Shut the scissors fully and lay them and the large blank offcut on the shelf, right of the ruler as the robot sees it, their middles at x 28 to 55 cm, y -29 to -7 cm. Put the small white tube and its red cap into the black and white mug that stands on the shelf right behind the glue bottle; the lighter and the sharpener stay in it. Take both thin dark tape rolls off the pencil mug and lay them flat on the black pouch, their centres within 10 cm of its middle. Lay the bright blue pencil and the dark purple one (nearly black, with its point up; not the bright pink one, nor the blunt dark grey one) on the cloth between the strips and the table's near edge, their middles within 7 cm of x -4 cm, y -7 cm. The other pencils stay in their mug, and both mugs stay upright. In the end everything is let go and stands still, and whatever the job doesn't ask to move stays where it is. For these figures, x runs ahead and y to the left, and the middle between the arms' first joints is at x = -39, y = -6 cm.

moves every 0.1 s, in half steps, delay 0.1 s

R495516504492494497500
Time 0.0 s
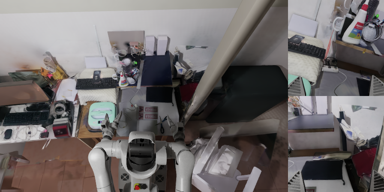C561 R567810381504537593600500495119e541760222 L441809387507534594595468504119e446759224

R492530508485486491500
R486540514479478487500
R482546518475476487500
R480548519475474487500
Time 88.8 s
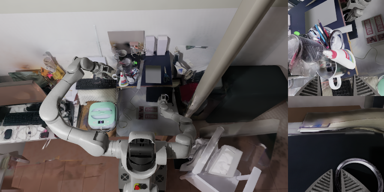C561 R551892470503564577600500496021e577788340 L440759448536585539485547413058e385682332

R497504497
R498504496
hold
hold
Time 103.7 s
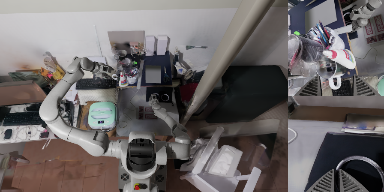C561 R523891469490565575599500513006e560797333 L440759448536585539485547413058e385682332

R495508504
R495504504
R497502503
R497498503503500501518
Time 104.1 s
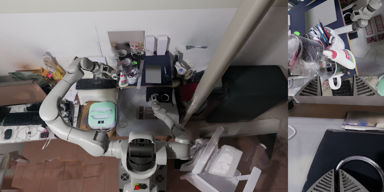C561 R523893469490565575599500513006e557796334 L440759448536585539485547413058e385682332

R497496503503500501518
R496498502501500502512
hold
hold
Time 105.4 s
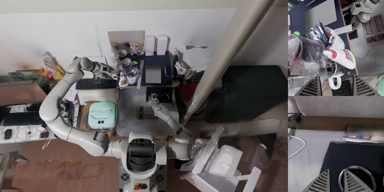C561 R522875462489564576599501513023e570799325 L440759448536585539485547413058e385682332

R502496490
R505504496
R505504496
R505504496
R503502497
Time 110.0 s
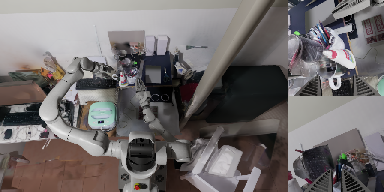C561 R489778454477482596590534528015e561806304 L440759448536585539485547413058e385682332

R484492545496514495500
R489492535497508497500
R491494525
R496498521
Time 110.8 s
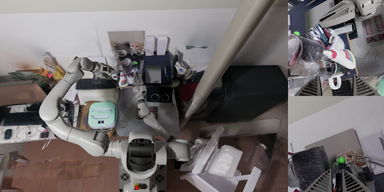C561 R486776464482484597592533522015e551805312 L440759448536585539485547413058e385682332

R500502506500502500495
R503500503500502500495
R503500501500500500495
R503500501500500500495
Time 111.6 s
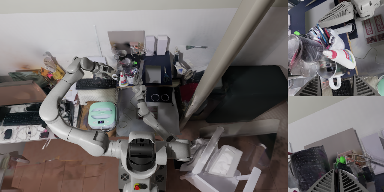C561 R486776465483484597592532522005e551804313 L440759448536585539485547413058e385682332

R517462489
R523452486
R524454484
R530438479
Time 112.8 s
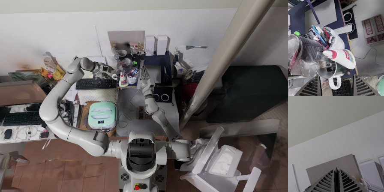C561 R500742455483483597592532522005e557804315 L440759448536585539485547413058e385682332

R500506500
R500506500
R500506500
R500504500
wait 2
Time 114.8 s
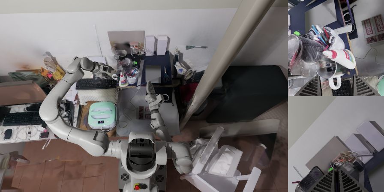C561 R513772436483494598569571516005e561805278 L440759448536585539485547413058e385682332

R516574487477492512500
R514568486478492509500
R515566485478492509500
R516572487476492510500e511494485
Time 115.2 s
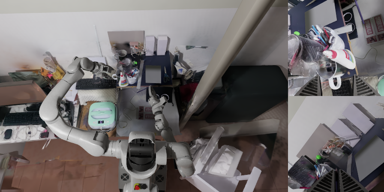C561 R516785434477508597562578508005e565804274 L440759448536585539485547413058e385682332

R517568489478492509500e506496489
R514568486476492510500
R513572484474492511500
R514572486475494508500
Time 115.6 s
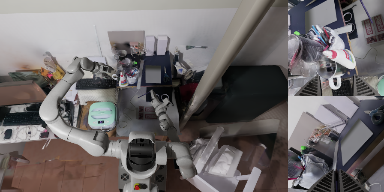C561 R519799431471522593555584497005e567803273 L440759448536585539485547413058e385682332

R515574485476494505500
R512576482474494506500
R512574482474494506500
R509572481476496505500
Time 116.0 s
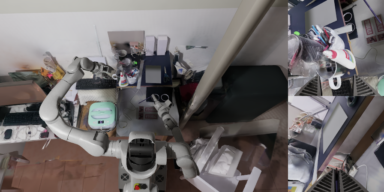C561 R522813427465536586550585484005e571803274 L440759448536585539485547413058e385682332

R509572481476496505500
R509572481474496506500
R509570481476496504500
R505568481475496502500
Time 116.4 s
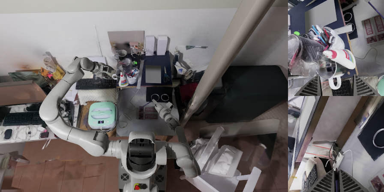C561 R523828423461550577547583470005e573803276 L440759448536585539485547413058e385682332

R504568479475496502500
R503566477474498500500
R501566476473498498500
R494564474476498499500
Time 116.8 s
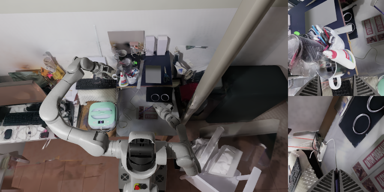C561 R523842417459563566547576456005e574803279 L440759448536585539485547413058e385682332

R491564473476498499500
R490566470473498498500e520498528
R489562472473500498500e527496534
R499562477474500495500
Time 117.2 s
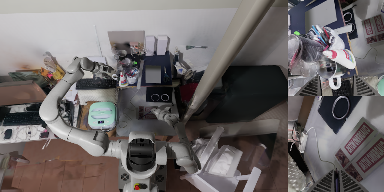C561 R520855409458575552548566443005e577803284 L440759448536585539485547413058e385682332

R496562476474500495500
R494562474474500495500
R505564481478500494500
R514564488480500493500
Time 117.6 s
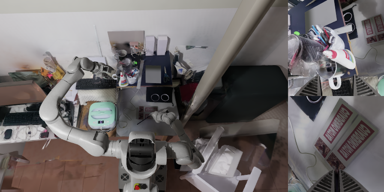C561 R517869402459584537550554432005e583801292 L440759448536585539485547413058e385682332

R504566483479500496500e532484552
R509540496488502496500e532484541
R514540512496502495500
R507558506497502497500
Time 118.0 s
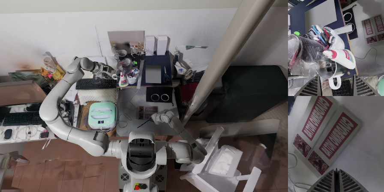C561 R517880399461588527551545427005e588799298 L440759448536585539485547413058e385682332

R503554503
R502538504e517490519
R500530506e523486523
R516524517
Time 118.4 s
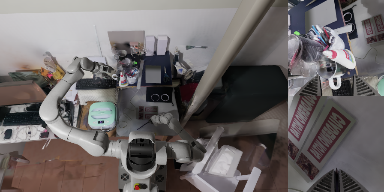C561 R516889397460588525551544426005e588799300 L440759448536585539485547413058e385682332

R511524515
R505520507
R500512504e511492515
R500508506e516490517
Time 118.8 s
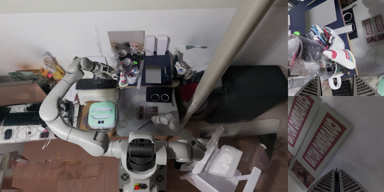C561 R516893397460588525551544426005e590798302 L440759448536585539485547413058e385682332

R510504513
R510502513502502499514
R505502507500500500513
R504500505500500500508
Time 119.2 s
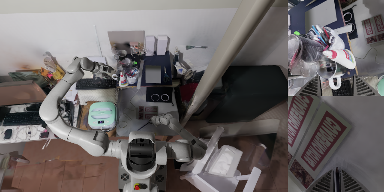C561 R517894398461588526551544426016e591797303 L440759448536585539485547413058e385682332

R502500504
R502500504
R502500504
R503480503
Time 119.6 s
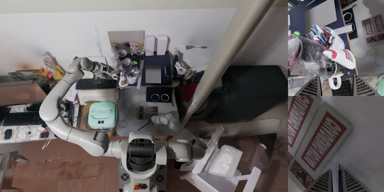C561 R517894399461588526551544426017e592797304 L440759448536585539485547413058e385682332

R503460501
R501436502
R501426497e537474511
R501436497e538472514
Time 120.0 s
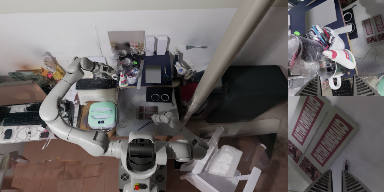C561 R517883398460588525550544426017e594795304 L440759448536585539485547413058e385682332

R509448505
R506472504
R503488503
R503496503
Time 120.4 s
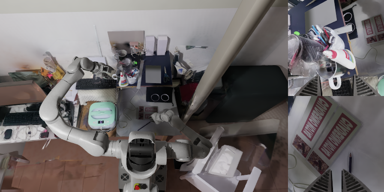C561 R517877398461588526551544426017e599792305 L440759448536585539485547413058e385682332

R503496503
R502496504
R502498504
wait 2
R497482508509494496500
R493466516517490493500
R490452524527484491500
R489446526530480490500e534470508
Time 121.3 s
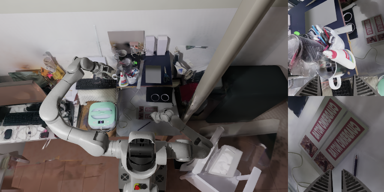C561 R517870403463587533557550434017e601790306 L440759448536585539485547413058e385682332

R486442523532478489500e535468511
R494434537534478488500
R490436532534478488500
R485440526532478489500
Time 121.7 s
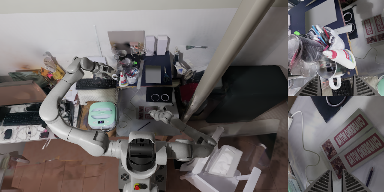C561 R515858409464580547569557456017e606785306 L440759448536585539485547413058e385682332

R484442524532478489500
R484442524532478489500
R484442524532476489500
R484442524532476489500
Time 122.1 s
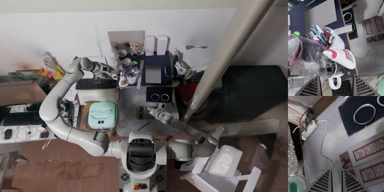C561 R512845415461571559578559481017e609782306 L440759448536585539485547413058e385682332

R486442523532478489500
R485442521532478489500
R483442522532478489500
R484444524531478487500
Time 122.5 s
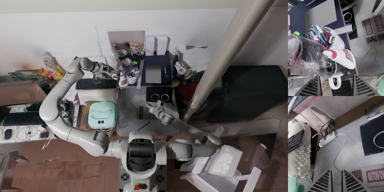C561 R509832421457558569584554506017e612779307 L440759448536585539485547413058e385682332

R486444523530478488500
R486444523530476488500
R486444523532476489500
R487442527534478488500
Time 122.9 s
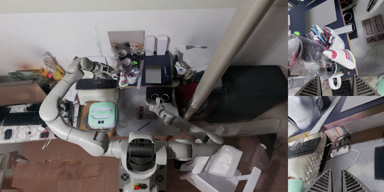C561 R506820426450546573585544531017e614776308 L440759448536585539485547413058e385682332

R492444527531480487500e502496499
R490444528531480487500e501500502
R487452525530478490500
R486448529530478490500
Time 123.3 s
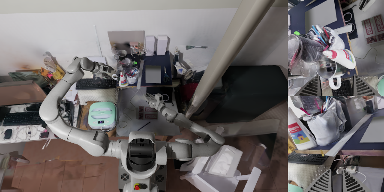C561 R503807432442533574581527552017e614774309 L440759448536585539485547413058e385682332

R489430546533480491500
R485420554534480493500
R483414568526482500500
R483412579520484507500
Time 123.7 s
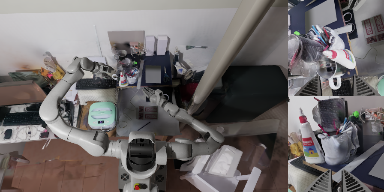C561 R500793442432520571574512567017e612775315 L440759448536585539485547413058e385682332

R483416589508490514500e451530566
R485424595497496519500e442530574
R483446579491498519496
R484456565492498516500
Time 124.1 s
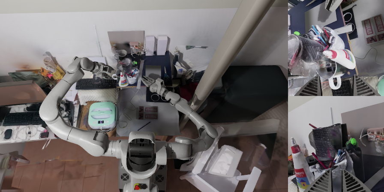C561 R498778459428511569569519570016e604779327 L440759448536585539485547413058e385682332

R489474537496498510500
R494492511
R497504497
R497504497
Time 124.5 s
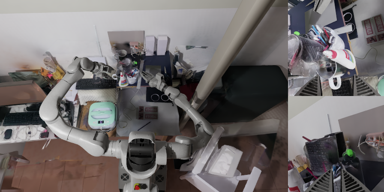C561 R497774464427509568568523570013e600779333 L440759448536585539485547413058e385682332

R497504497
R497506497
R497504497
R499504498
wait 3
R484504513498500496500
R467504525496502495500
R461496531498502494500
R463492531498500496500
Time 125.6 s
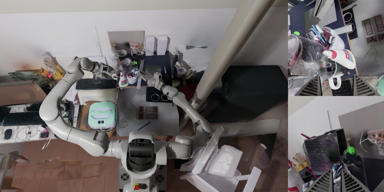C561 R491776467427512568568524569013e597779336 L440759448536585539485547413058e385682332

R474494526
R481496521
R485500517
R485500517
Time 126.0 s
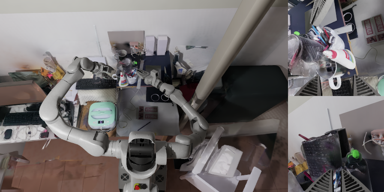C561 R487776471427513567568524569013e592779341 L440759448536585539485547413058e385682332

R487500516
R488502514
R495500509501502497495
R500498504501502497495
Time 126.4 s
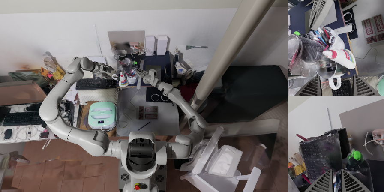C561 R485776473428513568569524569010e590779343 L440759448536585539485547413058e385682332

R501498502501500497495
R501498502502500499495
R501500502502500499495
R501500502500500500495
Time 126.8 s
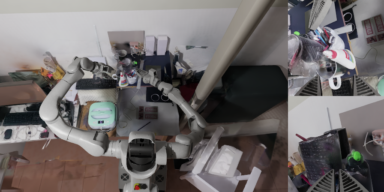C561 R485776473428514568569523569005e590779344 L440759448536585539485547413058e385682332

R500500500500500500495
R509480496500500500507
R517458495
R529440497
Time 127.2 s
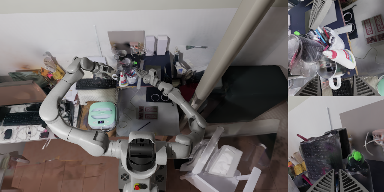C561 R486773472427514567569523569005e591778344 L440759448536585539485547413058e385682332

R531436496e514484503
R538422493e518480506
R540416486
R544410486
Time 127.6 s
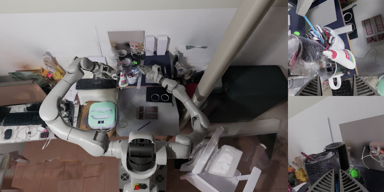C561 R492758470427514567568523569006e595773345 L440759448536585539485547413058e385682332

R547400489
R542416491
R532434493
R518466497
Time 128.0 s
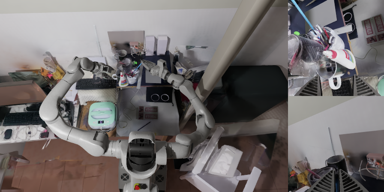C561 R500742468427514567569523569006e599767347 L440759448536585539485547413058e385682332

R508484499
R502496499e494506502
R502496499e494506500
hold
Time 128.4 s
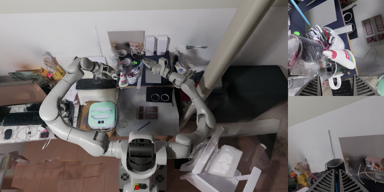C561 R501740468428513568569522569006e599765347 L440759448536585539485547413058e385682332

hold
hold
hold
hold
hold
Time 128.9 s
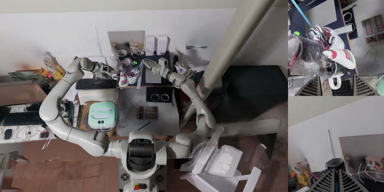C561 R501741468428514568569523569006e600767346 L440759448536585539485547413058e385682332

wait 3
R505508476495506509500
R509518449492512518500
R509536432489514522500
R510546429485514521500
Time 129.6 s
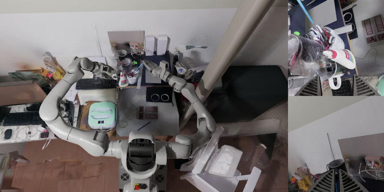C561 R502741461432509572571532563006e601772339 L440759448536585539485547413058e385682332

R508542436487512521500
R509544438487512521500e504550420
R510548435483512522500e498550416
R505548439482510520500
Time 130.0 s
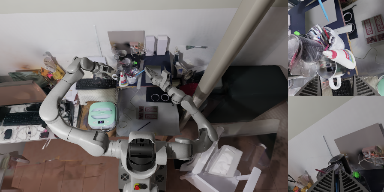C561 R505747449438506578571547553006e604781323 L440759448536585539485547413058e385682332

R508556447482510518500
R514562451480510519500
R514564455479508517500
R514570466476504514500
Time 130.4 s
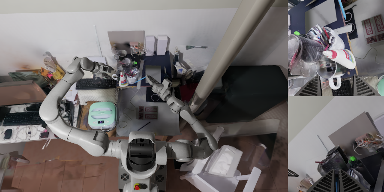C561 R508758439442509581568561542006e603786310 L440759448536585539485547413058e385682332

R518572475475502513500
R522576480475502513500
R515550489483502507500
R514550492483500507500
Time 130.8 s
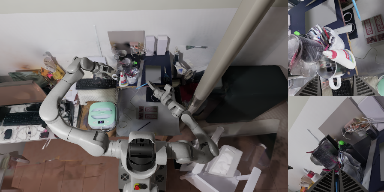C561 R511770435442517580563571531006e604788301 L440759448536585539485547413058e385682332

R518560492478500509500e498504484
R520576490473500509500e497504482
R512550493483500505500
R515548494484500504500
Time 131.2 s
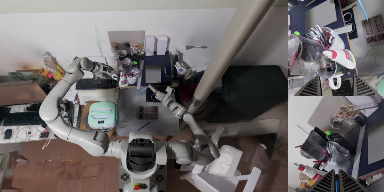C561 R514780433441524577559578521006e604788298 L440759448536585539485547413058e385682332

R518562491479500507500
R521576489473500509500
R515548494483500505500
R515548494484500504500
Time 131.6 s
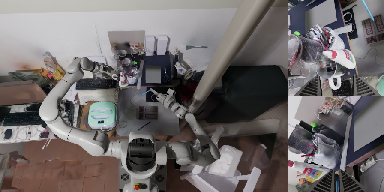C561 R517792432440532573556582510006e605787297 L440759448536585539485547413058e385682332

R515562489479500507500
R521574487474500506500
R513550490484500504500
R510552487484500502500e496504500
